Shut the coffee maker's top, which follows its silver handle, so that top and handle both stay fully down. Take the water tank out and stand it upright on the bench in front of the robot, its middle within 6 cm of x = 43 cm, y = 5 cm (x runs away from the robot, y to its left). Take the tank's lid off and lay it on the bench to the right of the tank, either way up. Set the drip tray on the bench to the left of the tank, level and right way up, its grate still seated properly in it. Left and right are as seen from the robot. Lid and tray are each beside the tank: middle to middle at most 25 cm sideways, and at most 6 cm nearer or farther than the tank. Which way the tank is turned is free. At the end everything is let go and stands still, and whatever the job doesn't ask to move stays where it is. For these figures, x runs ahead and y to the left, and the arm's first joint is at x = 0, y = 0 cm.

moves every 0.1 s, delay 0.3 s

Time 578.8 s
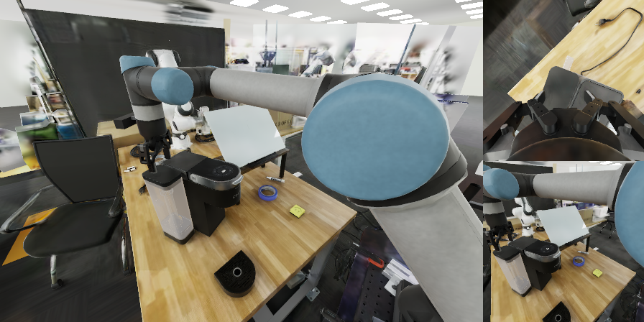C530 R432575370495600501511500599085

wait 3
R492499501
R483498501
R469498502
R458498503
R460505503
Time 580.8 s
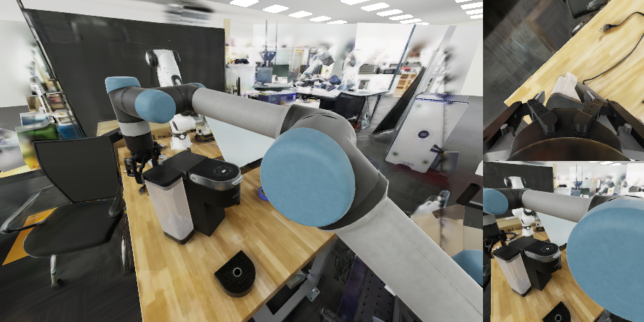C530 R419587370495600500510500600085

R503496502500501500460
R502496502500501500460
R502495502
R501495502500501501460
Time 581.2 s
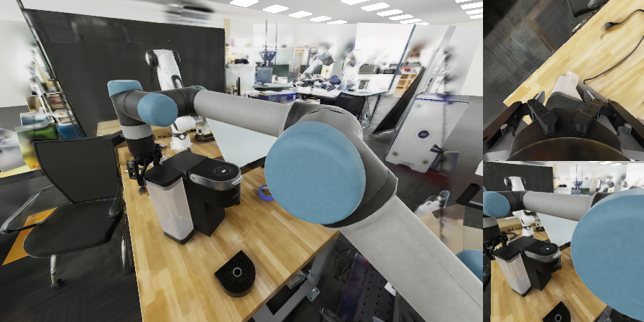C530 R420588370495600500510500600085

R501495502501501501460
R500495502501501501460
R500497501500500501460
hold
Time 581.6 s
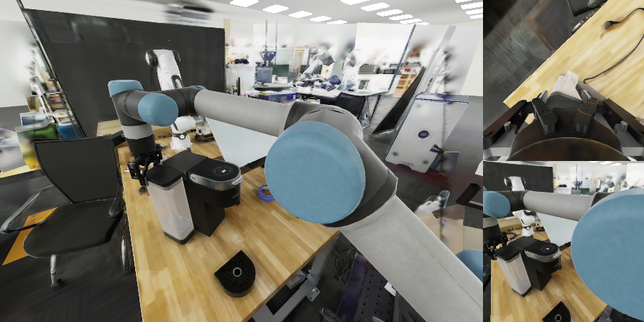C530 R421588370496600500511500599073

hold
hold
hold
hold
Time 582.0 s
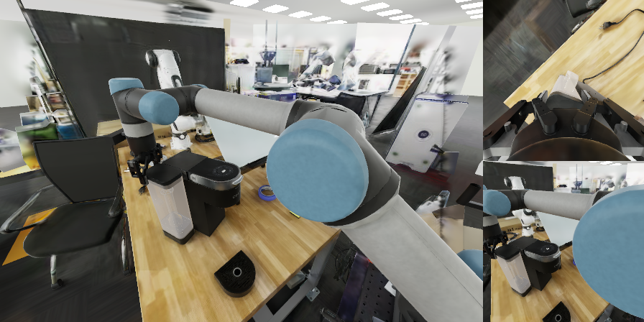C530 R421587371495600500511500599073

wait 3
R500493499
R500486499
R496481490
R493479482
R501483473
R510488466
R531493462
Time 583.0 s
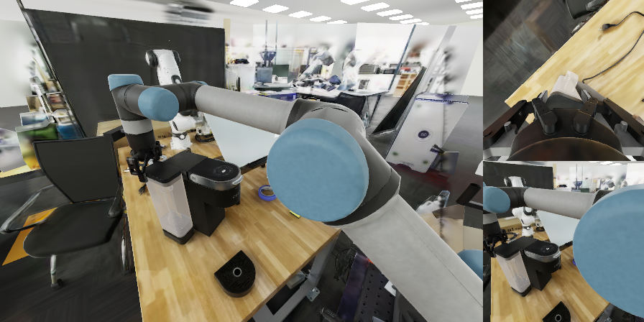C530 R420583370494600500511500599073

R548495459
R564498456
R575499454
R581500453
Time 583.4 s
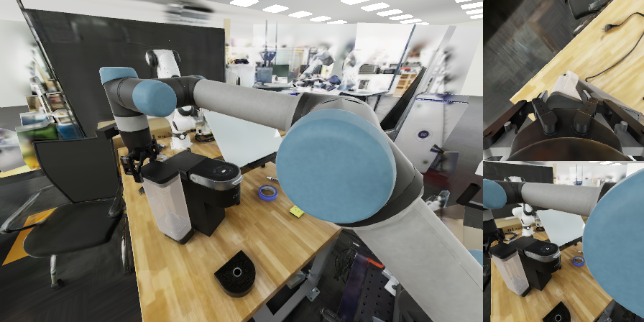C530 R424580363494600500511500599073

R584501452
R586501453
R586502453
R586502454
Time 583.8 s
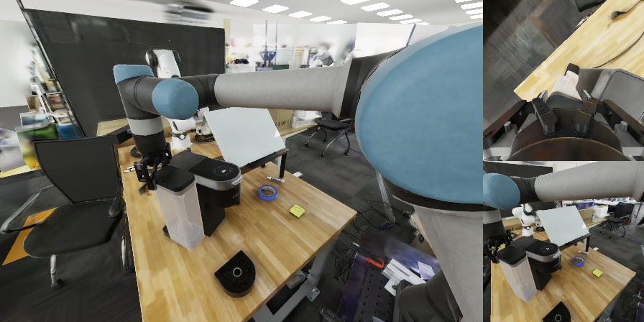C530 R439579353494600500511500599073

R586502454
R587502455
R587502456
R589503463500502499490
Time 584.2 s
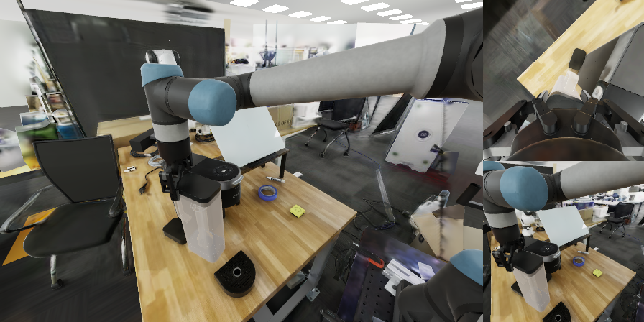C530 R459579342494600500511500599073

R591504470500504499490
R590506491500507499490
R588508509500511499490
R578510534500514500490
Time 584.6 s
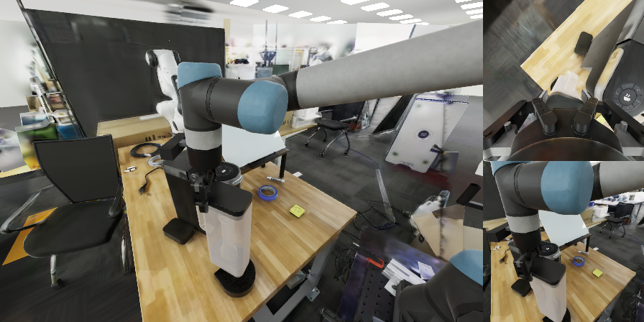C530 R483579331494600500511500599073

R568511553500516500490
R554516562500517500490
R542520566500516500490
R529531554500513499490
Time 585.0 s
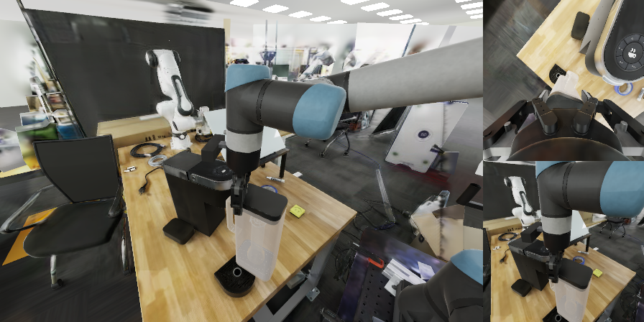C530 R501580333495600501519500598073

R520540541500509499490
R512540526500506499490
R507537515499503499490
R504531507
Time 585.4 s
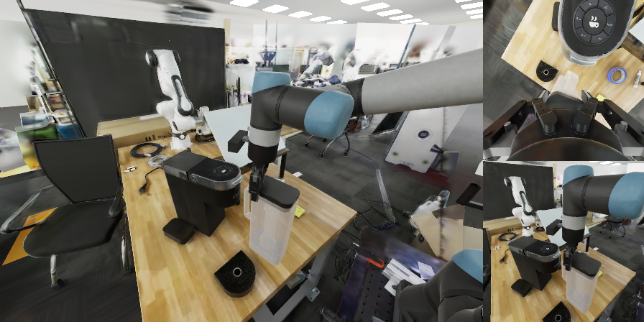C530 R512584347494600502532500595073

R502525503
R501519501
R501513500
R501509500
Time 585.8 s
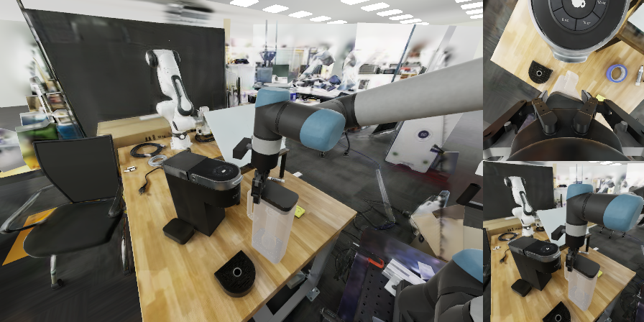C530 R514592352495600502535500594073

R501506500
R501505500
R501505500
R501504499
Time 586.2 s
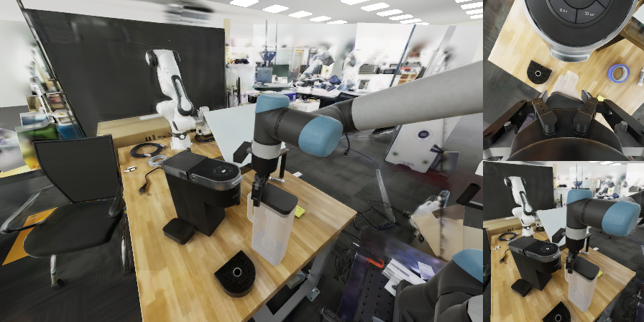C530 R514595353495600502535500594073

R500503499
R500502499
hold
hold
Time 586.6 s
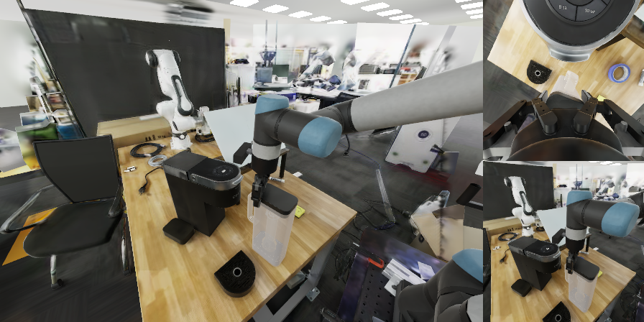C530 R514596353495600502535500594073

R500500499500500500514
R500500499500500500512
R500500499500500500512
R500500499500500500512
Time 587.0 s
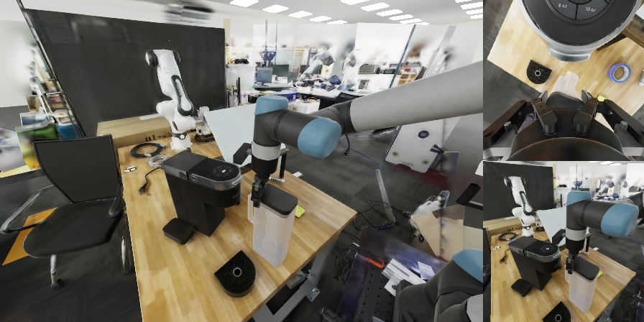C530 R514596353495600502535500594073

R500500499500500500512
hold
hold
hold
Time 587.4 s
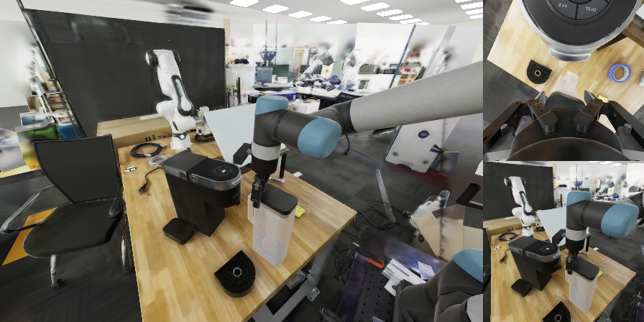C530 R514596353495600502535500594085

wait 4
R500492500
R500484500
R500479500
R500476501
R500481501
R500486501
R499491501
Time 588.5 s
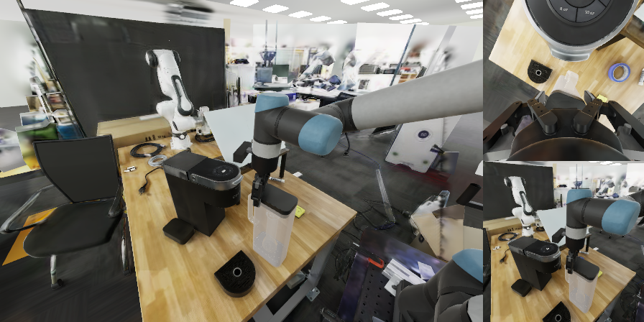C530 R514593352495600501535500594085

R499494501
R499496501
R499497501
R500498501
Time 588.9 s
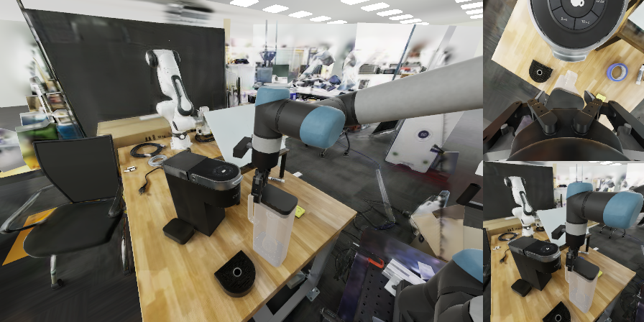C530 R514591352495600501535500594085

hold
hold
hold
hold
